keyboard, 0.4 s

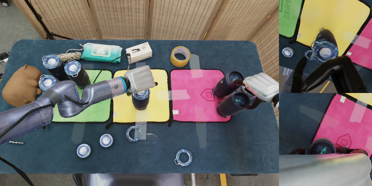R 400 661 234, -24 97 -10, -42 -1 91, 85, tips -11 81 133, -19 151 142, -27 81 91, -40 84 74, -56 80 64. L 5 656 265, 6 99 -13, 91 0 41, 87, tips 21 76 136, 32 148 144, 34 79 85, 49 83 74, 61 81 59. Camera 865, 0 94 35, 100 0 0

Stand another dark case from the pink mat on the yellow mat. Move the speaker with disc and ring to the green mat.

R> d11 f1 s1 z6 L> z7
